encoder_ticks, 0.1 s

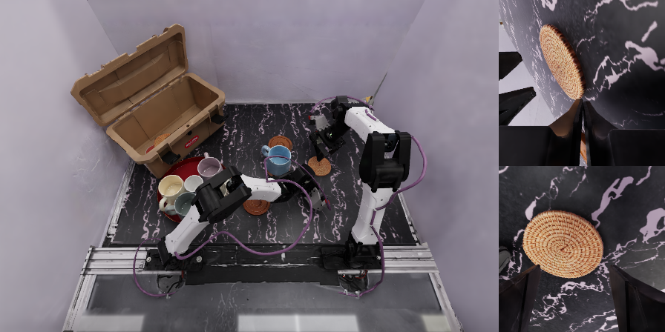R joints 2 122 97 -60 -15 -31, 401 -270 54, 9 26 -96, 55 -82 -16, 69. L joints -62 133 84 14 -4 87, 324 -201 23, 44 -68 -59, -33 49 -81, 0. Camera -125 23 852, 51 2 -86, 0 -100 -3
2068,3437,3156,1369,1878,1699,69,1345,3561,2999,2205,2001,3038,0

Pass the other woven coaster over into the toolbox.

2067,3458,3123,1420,1879,1698,70,1349,3587,3003,2230,2001,3044,0
